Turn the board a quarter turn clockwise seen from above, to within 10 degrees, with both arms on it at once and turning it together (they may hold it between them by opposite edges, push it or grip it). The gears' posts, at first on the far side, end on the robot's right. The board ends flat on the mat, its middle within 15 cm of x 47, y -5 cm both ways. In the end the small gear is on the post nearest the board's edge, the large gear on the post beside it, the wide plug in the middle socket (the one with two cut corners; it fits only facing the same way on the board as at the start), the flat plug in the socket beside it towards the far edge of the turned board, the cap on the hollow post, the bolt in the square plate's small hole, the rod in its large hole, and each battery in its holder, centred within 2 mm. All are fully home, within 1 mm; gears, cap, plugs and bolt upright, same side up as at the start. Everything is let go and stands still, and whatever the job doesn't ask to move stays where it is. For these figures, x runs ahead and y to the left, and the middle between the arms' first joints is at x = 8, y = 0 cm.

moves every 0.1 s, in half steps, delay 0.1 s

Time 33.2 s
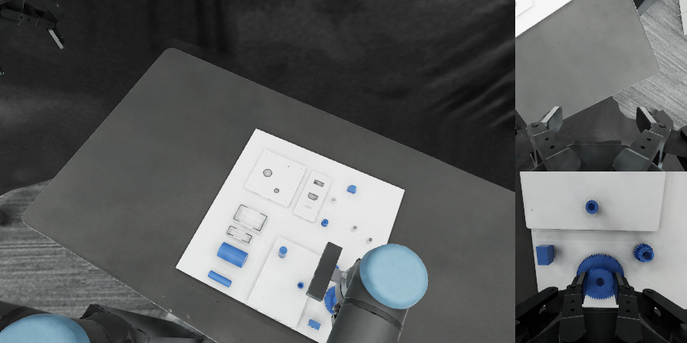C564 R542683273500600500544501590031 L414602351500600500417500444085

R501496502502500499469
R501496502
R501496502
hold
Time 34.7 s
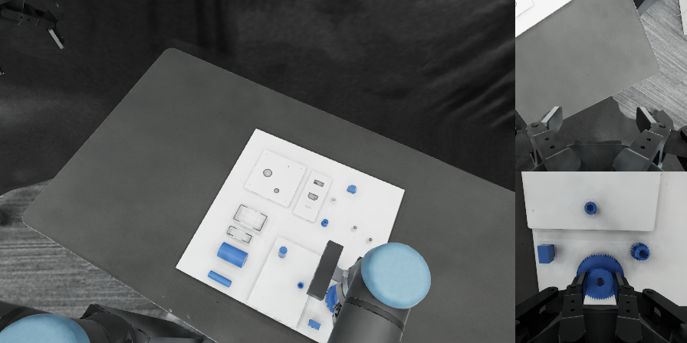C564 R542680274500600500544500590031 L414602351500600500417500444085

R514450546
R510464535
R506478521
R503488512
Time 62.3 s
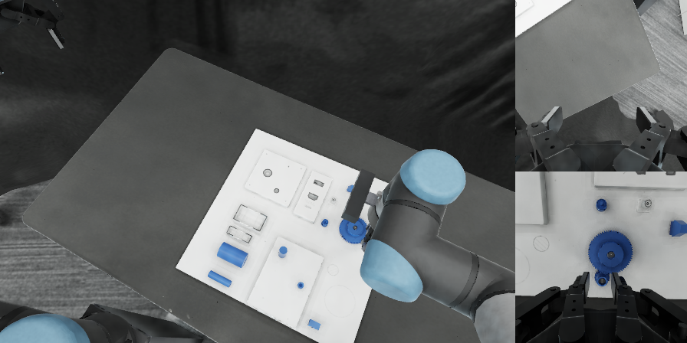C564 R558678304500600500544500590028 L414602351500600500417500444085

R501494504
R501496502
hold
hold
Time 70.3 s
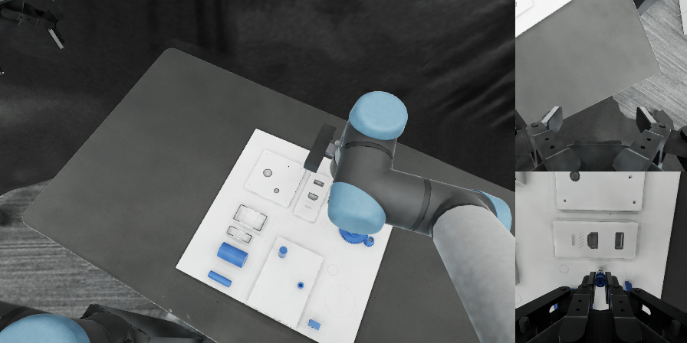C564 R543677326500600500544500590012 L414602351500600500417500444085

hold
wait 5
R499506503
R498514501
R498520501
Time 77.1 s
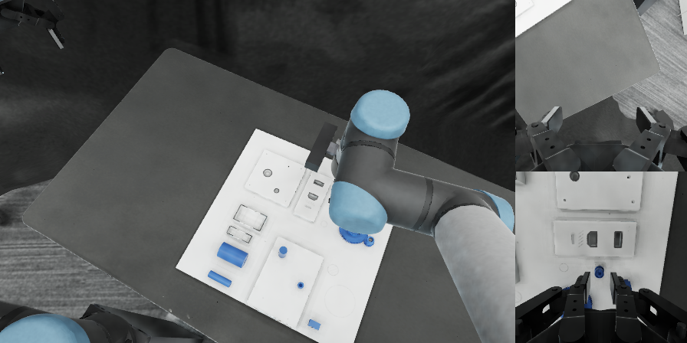C564 R544676327500600500544500590025 L414602351500600500417500444085

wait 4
R520502513500498500500
R560502536500494500500
R582502549500494500500
R574502544
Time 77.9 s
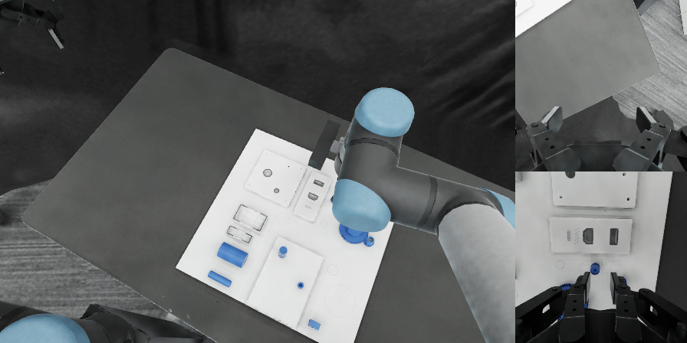C564 R548675329500600501543499590025 L414602351500600500417500444085

R553502530
R533504517
R516504509
R508504503
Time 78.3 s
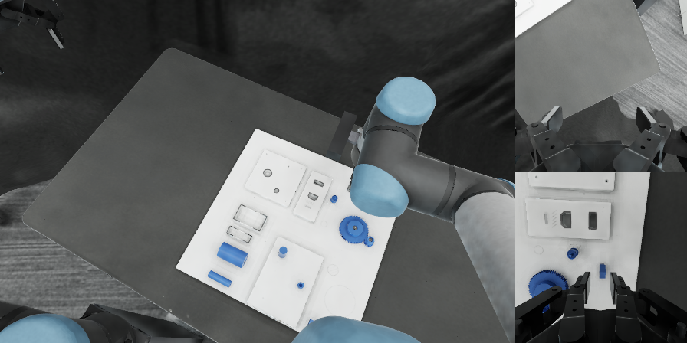C564 R554675333500600501542499591025 L414602351500600500417500444085

R503504501
hold
hold
hold
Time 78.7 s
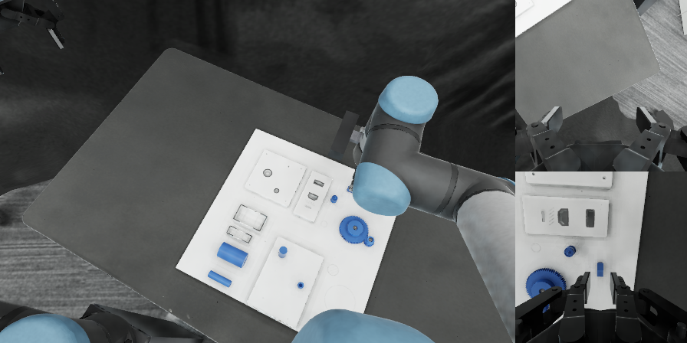C564 R555675333500600501542499591025 L414602351500600500417500444085

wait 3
R500514500
R500542500
R500556500
R500550500
R499538498
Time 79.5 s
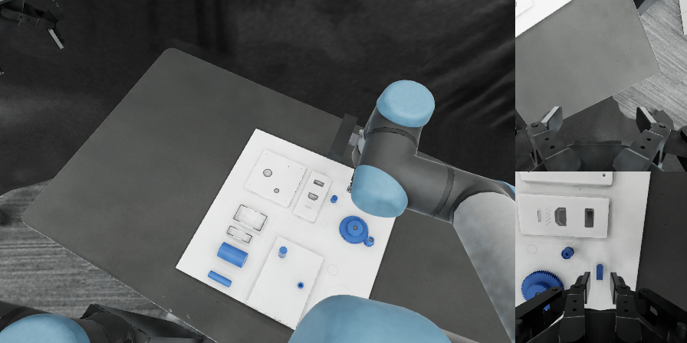C564 R555680333500600501542500591025 L414602351500600500417500444085

R499522498
R499512498
R499506498
R499504498
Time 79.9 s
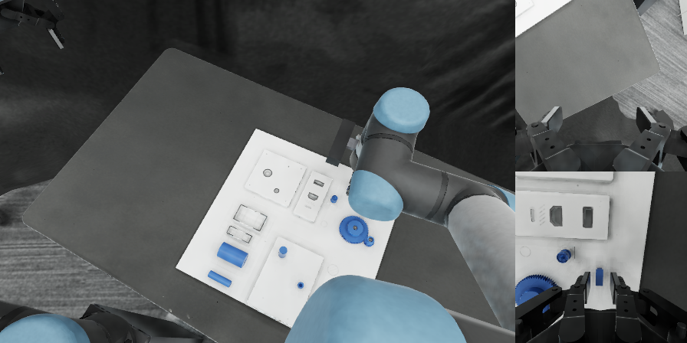C564 R555682333500600501542499591025 L414602351500600500417500444085

hold
hold
hold
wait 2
R500500500500498500475
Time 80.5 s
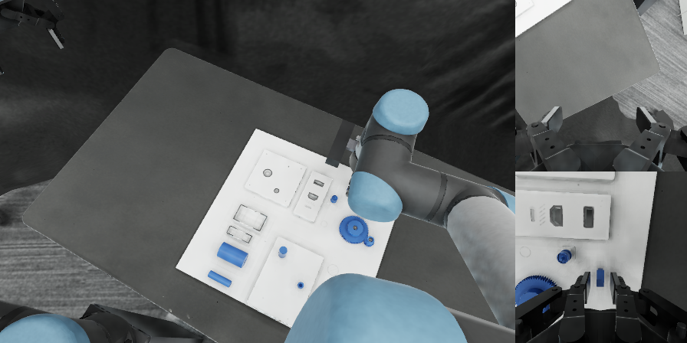C564 R555683333500600501542500591025 L414602351500600500417500444085

R500498500500498500475
R500498500500498500475
hold
R500498500500500500487
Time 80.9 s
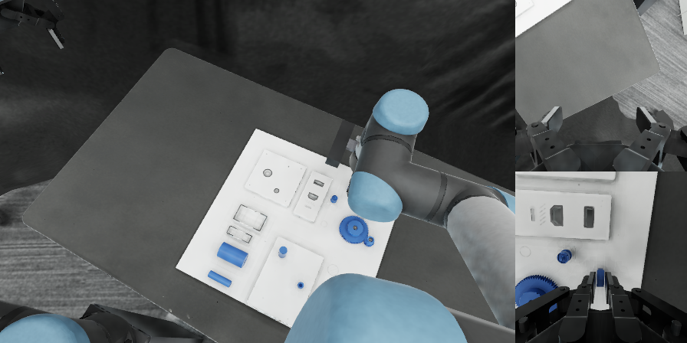C564 R555683333500600501541500591009 L414602351500600500417500444085

R500498500500500500491
R500498500500500500491
R500498500500500500491
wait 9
R501498502
R501496502
R501494502
R486476503
R473458507
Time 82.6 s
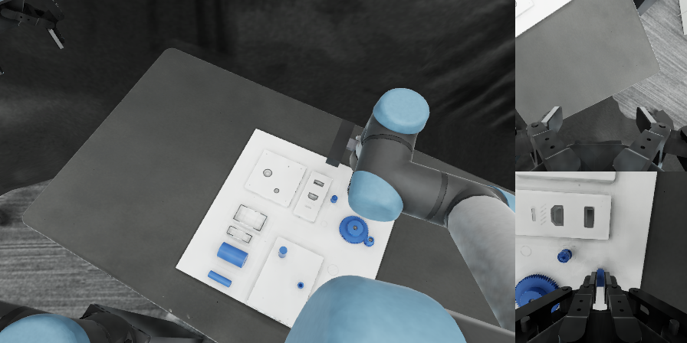C564 R555682333500600501541500591009 L414602351500600500417500444085

R452442510
R436430513
R444444512
R458460508
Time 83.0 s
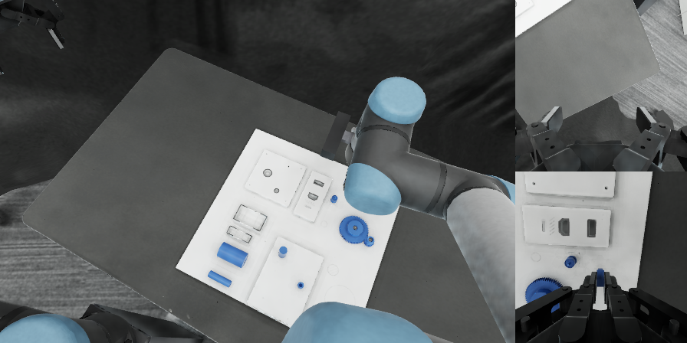C564 R550675334500600501541499591009 L414602351500600500417500444085

R474478504
R486490501
R491496499
R496498500
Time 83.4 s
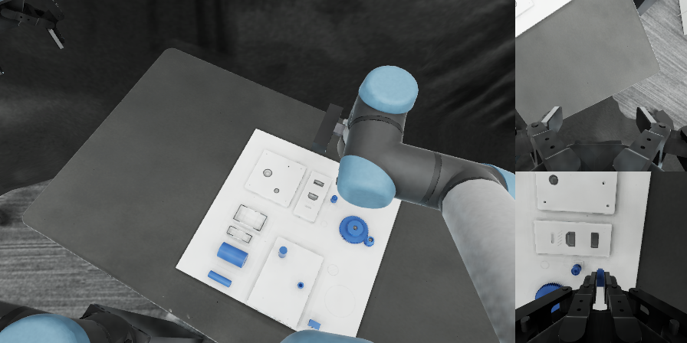C564 R547672335500600501541500591009 L414602351500600500417500444085

R497500499
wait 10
R480502504498502501491
R442502512498506501491
R421502517498508501491
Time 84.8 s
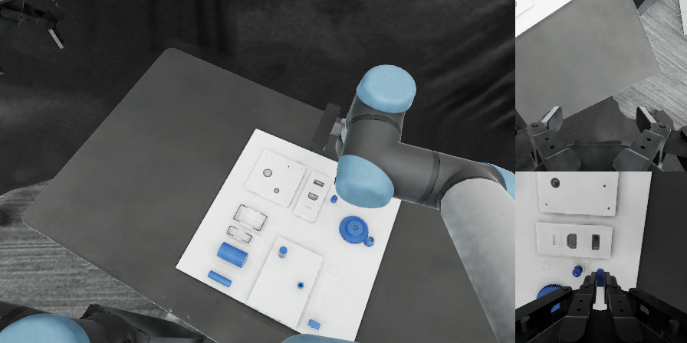C564 R545672335500600500541500591009 L414602351500600500417500444085

R429502516500506500491
R447502513
R466500507
R481500506
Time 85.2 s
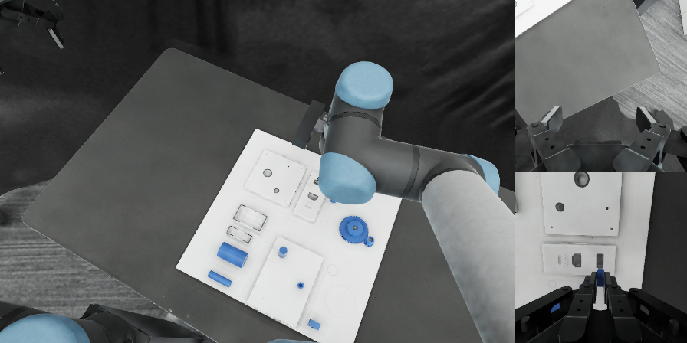C564 R538672336500600500544500590009 L414602351500600500417500444085

R489500504
R493500503
R497500503
hold
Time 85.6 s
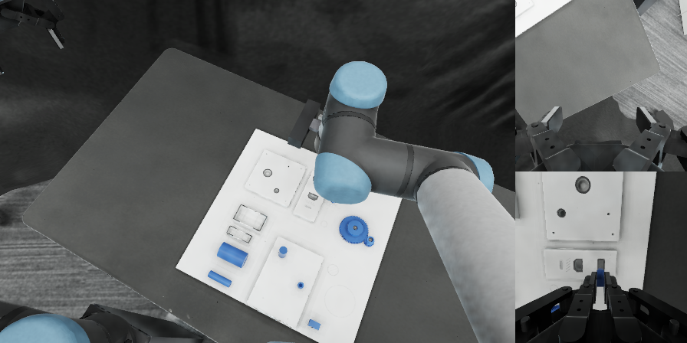C564 R536672337500600500544500590009 L414602351500600500417500444085

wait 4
R499514498
R501540497
R500552496
R500548496
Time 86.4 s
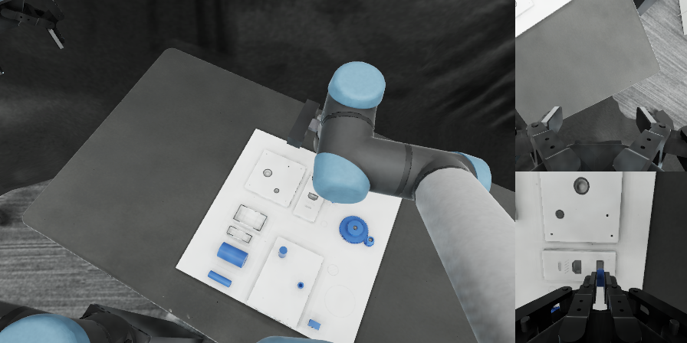C564 R536674337500600501544499590009 L414602351500600500417500444085

R500536496
R500522496
R500512496
R500508496
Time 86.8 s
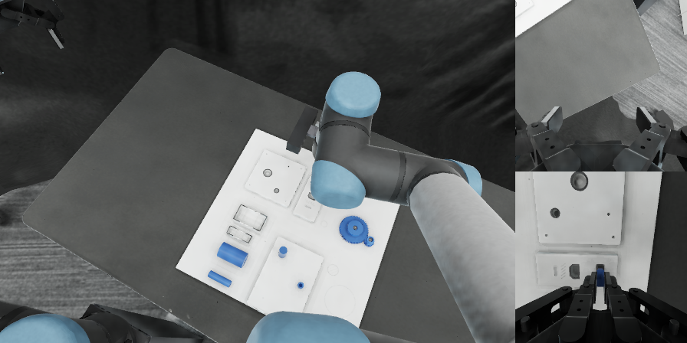C564 R536678337500600501544499590009 L414602351500600500417500444085

R500504496
hold
hold
hold
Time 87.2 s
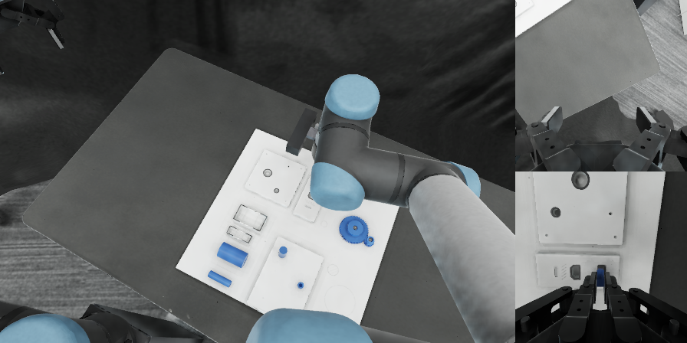C564 R536679336500600500544500590009 L414602351500600500417500444085

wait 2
R501500502
R501502502
R501504502
R501506502
R501508502
R501510502
R500510500
R500510500
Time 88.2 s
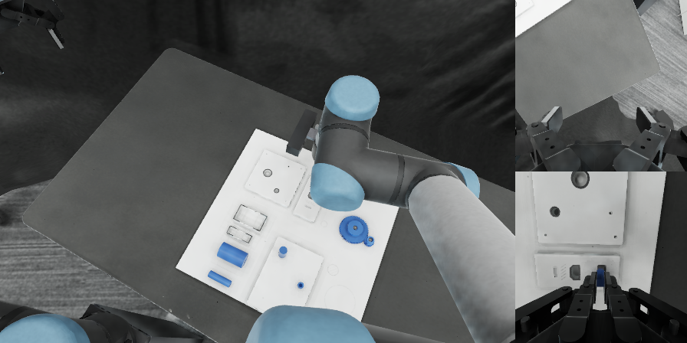C564 R536680337500600501544500590009 L414602351500600500417500444085

R500508500
R500510500
R500510500
R500510500
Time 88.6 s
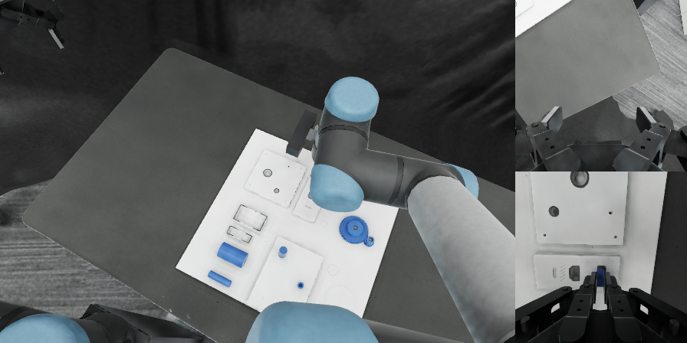C564 R536681337500600501544500590009 L414602351500600500417500444085

R500510500
R500500500
hold
hold
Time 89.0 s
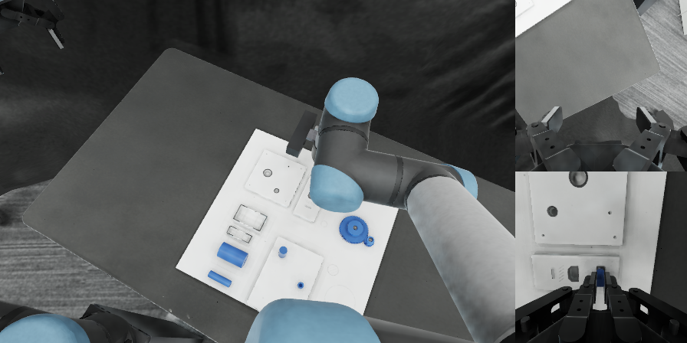C564 R536681337500600501544499590009 L414602351500600500417500444085

hold
R500500500
R500502500
R500504500
R500506500
R500508500
R500508500
R500508500
R500508500
R500508500
R500508500
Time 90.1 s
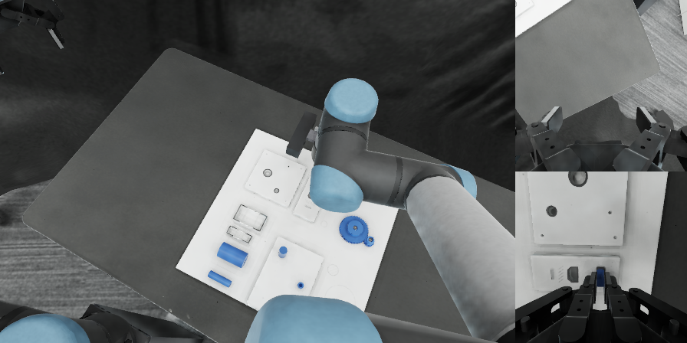C564 R536682337500600501544500590009 L414602351500600500417500444085

R500508500
R500506500
R500506500
hold
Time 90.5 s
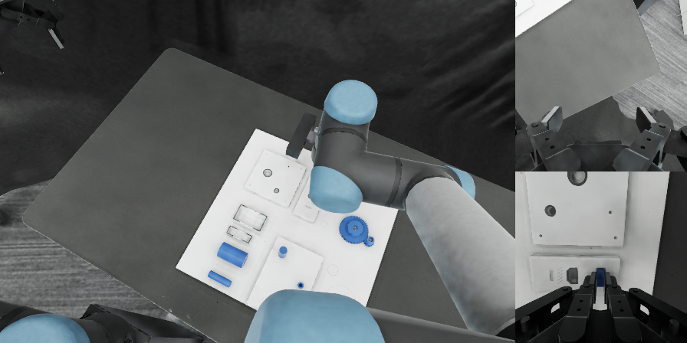C564 R536683337500600500544500590009 L414602351500600500417500444085

hold
hold
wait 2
R500500500500500500516
R500500500500500500516
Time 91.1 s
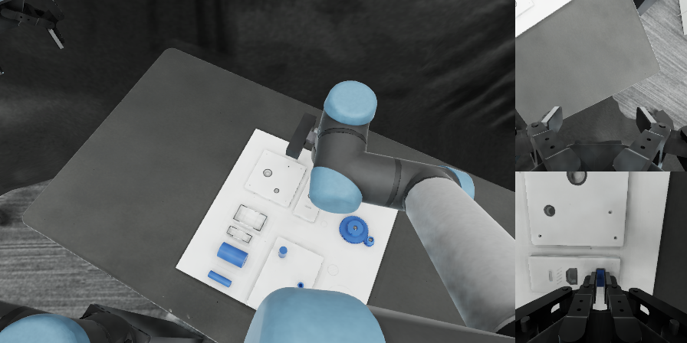C564 R536683337500600501544500590009 L414602351500600500417500444085

R500500500500500500516
R500500500500500500516
R500500500500500500510
hold
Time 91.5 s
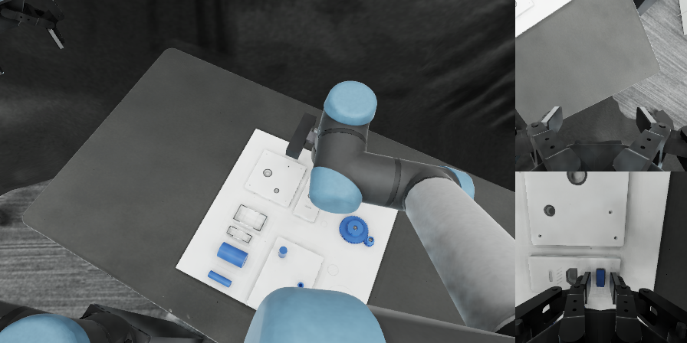C564 R536683337500600500544500590025 L414602351500600500417500444085

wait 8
R500494500
R500488500
R500476500
R500464500
R498454490
R498448479
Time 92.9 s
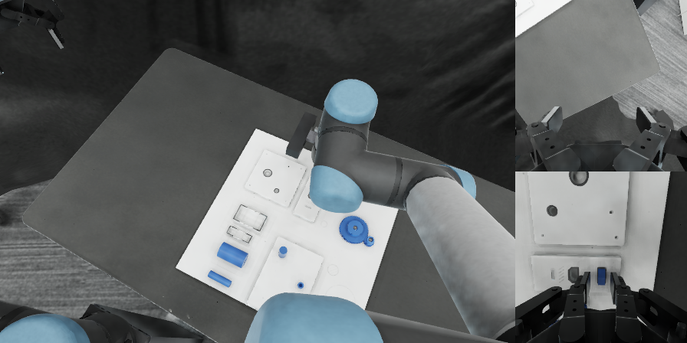C564 R536681336500600500544500590025 L414602351500600500417500444085

R499456481
R498468484
R498480490
R500488494
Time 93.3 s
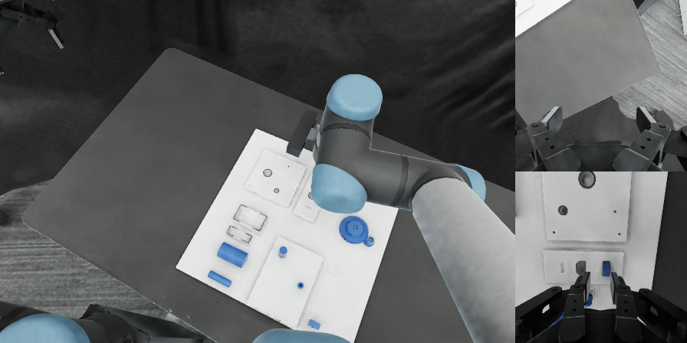C564 R536677335500600500544500590025 L414602351500600500417500444085

R499492496
R499494498
R499496498
hold
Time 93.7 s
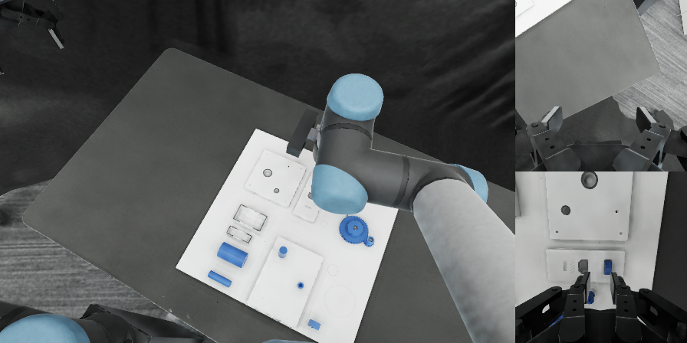C564 R536676334500600501544500590025 L414602351500600500417500444085

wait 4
R500496489
R501486459
R501472411
R498460356
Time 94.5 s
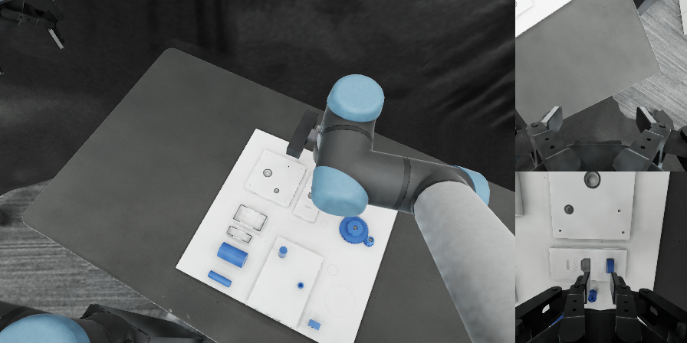C564 R536674331500600500544500590025 L414602351500600500417500444085

R494456302
R485462258
R485474301
R478490285
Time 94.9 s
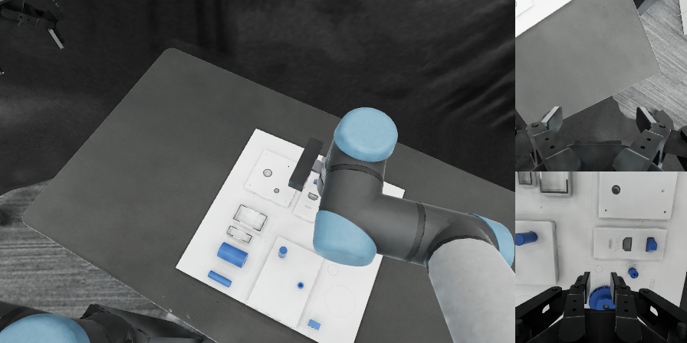C564 R535669308500600501544500590025 L414602351500600500417500444085

R471510277
R464528265
R459542269
R459550296
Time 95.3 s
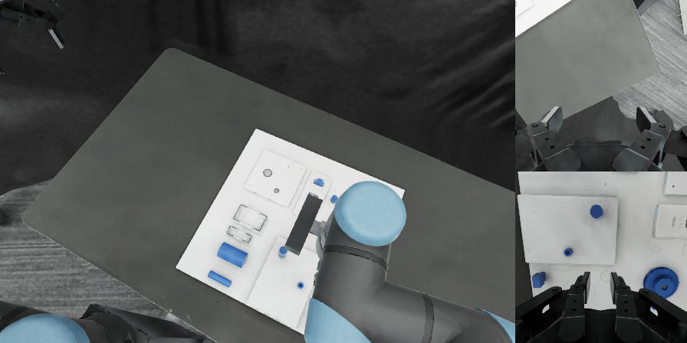C564 R532670281500600501544500590025 L414602351500600500417500444085

R466546346
R477536399
R485524441
R493514471
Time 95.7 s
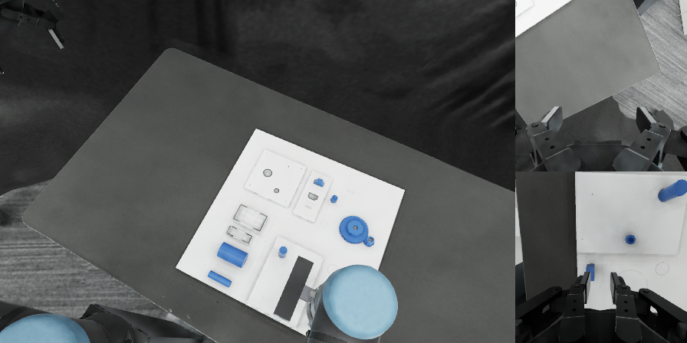C564 R528675263500600501544499590025 L414602351500600500417500444085

R497506486
R498502494
hold
hold
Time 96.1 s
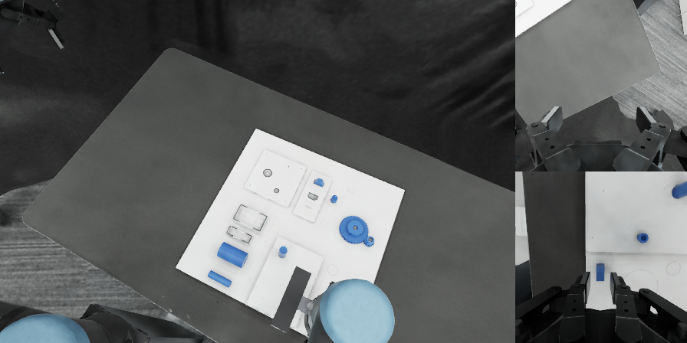C564 R528676262500600501544499590025 L414602351500600500417500444085

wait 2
R501516502
R501542502500498500500
R501556502
R500548500
R500536500
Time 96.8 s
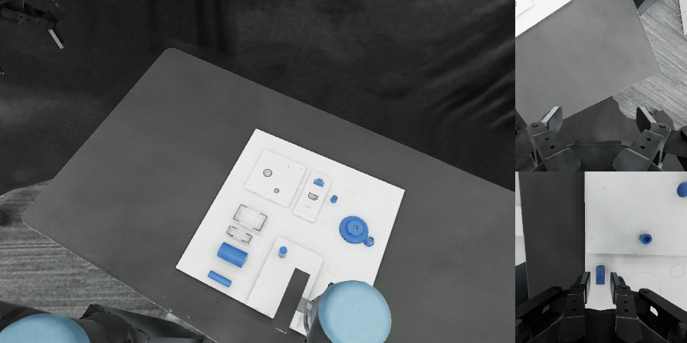C564 R528680262500600501543500590025 L414602351500600500417500444085

R500520500
R500510500
R500504500
hold
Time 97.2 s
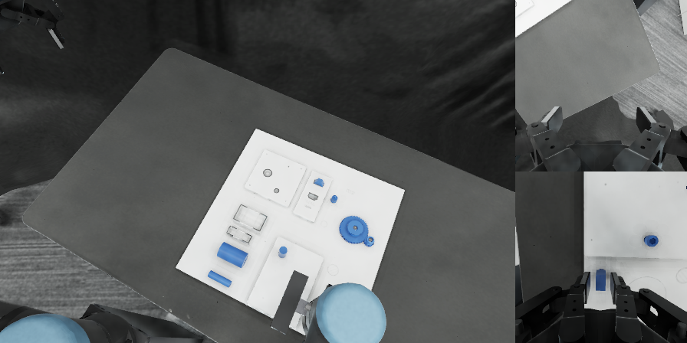C564 R528682262500600501543500590025 L414602351500600500417500444085

hold
hold
R501500502500500500475
R501500502500500500475
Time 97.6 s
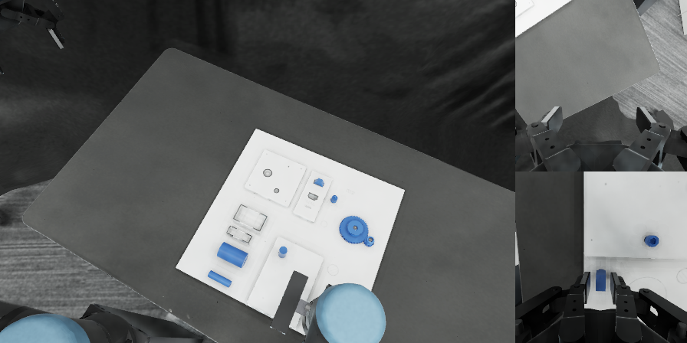C564 R528683262500600501543500590025 L414602351500600500417500444085

R500500500500500500475
hold
R500500500500500500487
R500500500500500500489
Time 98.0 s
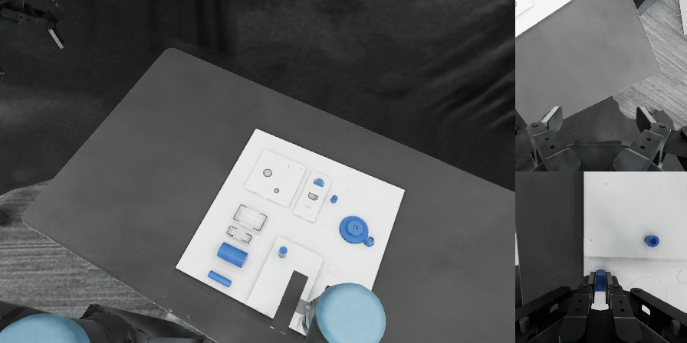C564 R528683262500600501543500590011 L414602351500600500417500444085

R500500500500500500489
R500500500500500500489
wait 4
R500498500
hold
R500494500
R501488502
R501478502
R501468502
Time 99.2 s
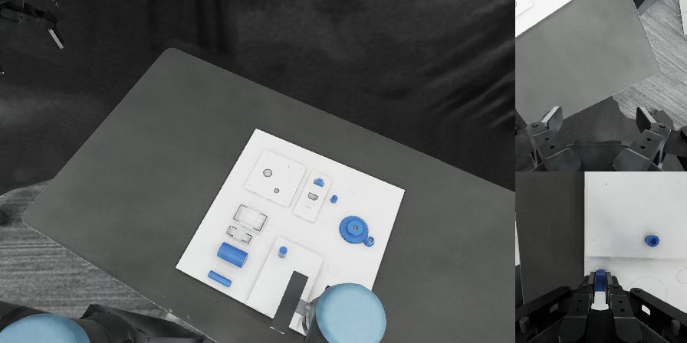C564 R527682261500600500543500590011 L414602351500600500417500444085

R501452519
R504440537
R503448535
R503462529
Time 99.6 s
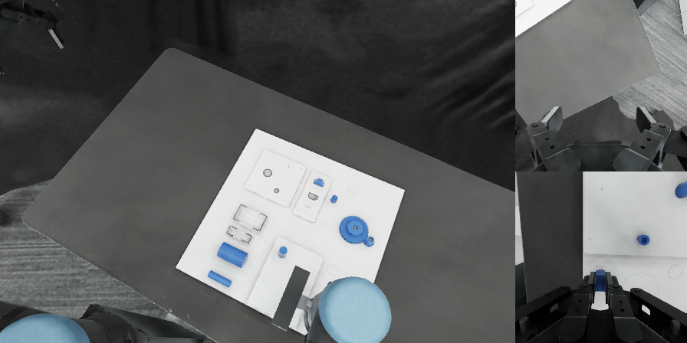C564 R528676264500600500543500590011 L414602351500600500417500444085

R500476517
R499488509
R498494505
R499496503
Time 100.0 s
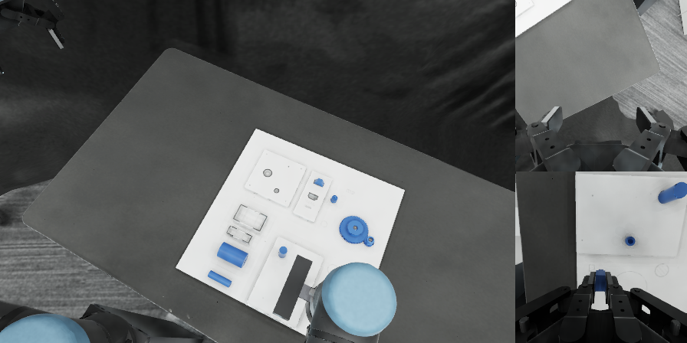C564 R528674266500600500543500590011 L414602351500600500417500444085

hold
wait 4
R503496512
R509484548
R517472603
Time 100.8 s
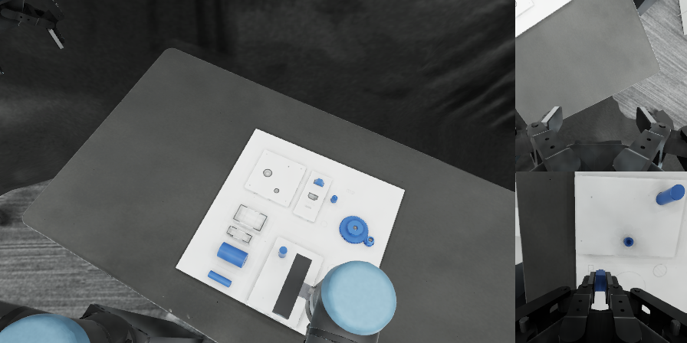C564 R528673267500600501543500590011 L414602351500600500417500444085

R525464665
R528466721
R526480763500502500490
R519492714
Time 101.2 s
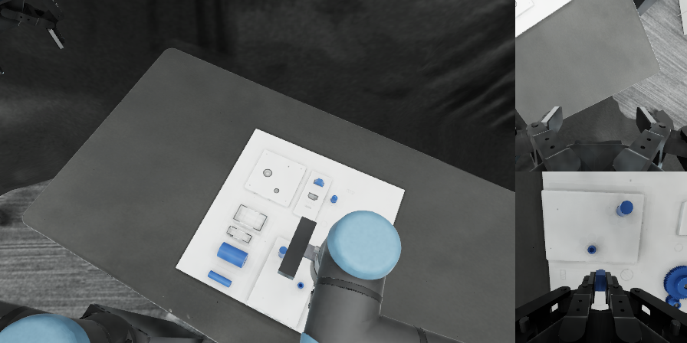C564 R531668287500600501543500590011 L414602351500600500417500444085

R512510724
R504528716
R500538705
R497540669
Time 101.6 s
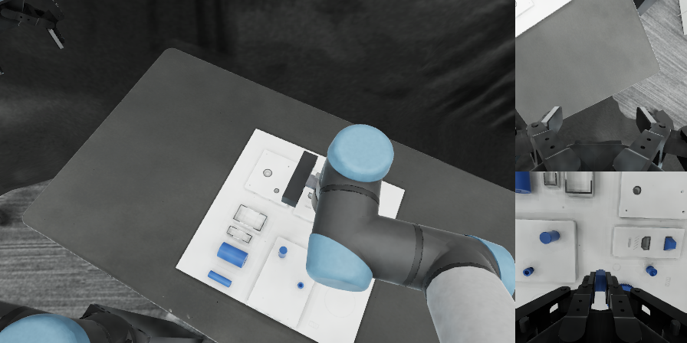C564 R533669314500600501544500590011 L414602351500600500417500444085

R496534618
R496524571
R498516538
R500510517
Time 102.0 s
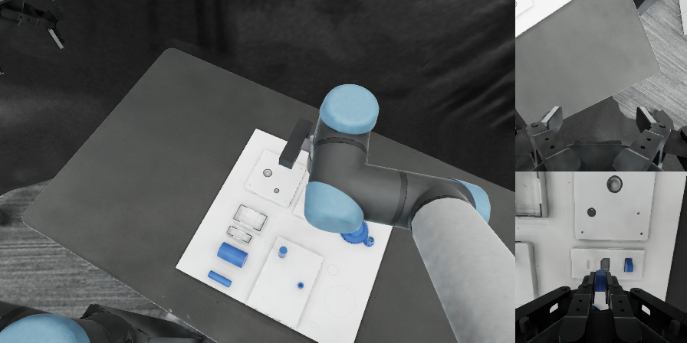C564 R532673328500600501544500590011 L414602351500600500417500444085

R501506508
R501504504
hold
hold
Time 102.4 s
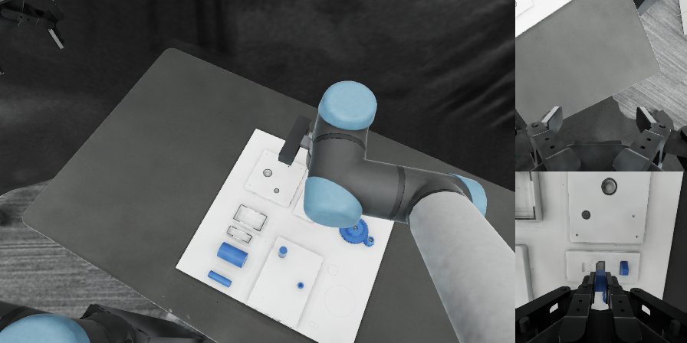C564 R532673329500600501544500590011 L414602351500600500417500444085

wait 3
R499510498
R499532498
R499542498
R499540496
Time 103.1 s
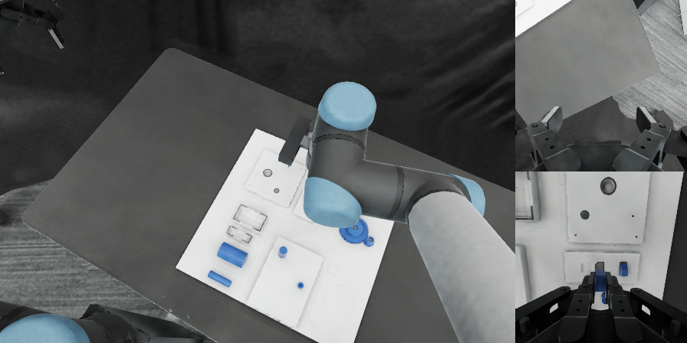C564 R532675329500600501544499590011 L414602351500600500417500444085

R499530496
R499518496
R499510496
R499506496
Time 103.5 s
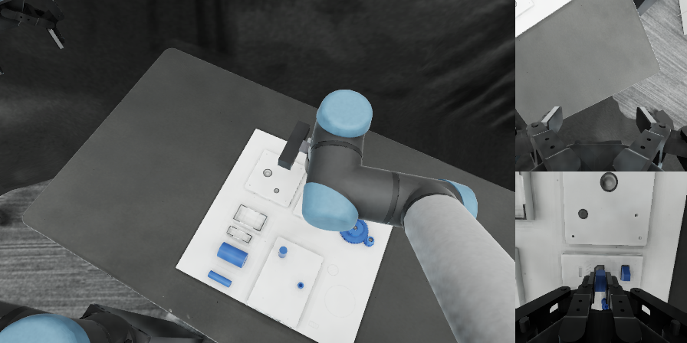C564 R532678329500600501544499590011 L414602351500600500417500444085

R499504496
hold
hold
hold
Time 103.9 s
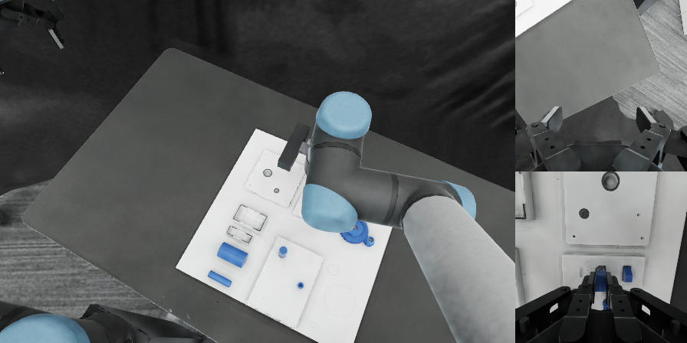C564 R532679329500600501544500590011 L414602351500600500417500444085

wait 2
R500500500
R500502500
R500504500
R501506502
R501508502
R501508502
R500510500
R500510500
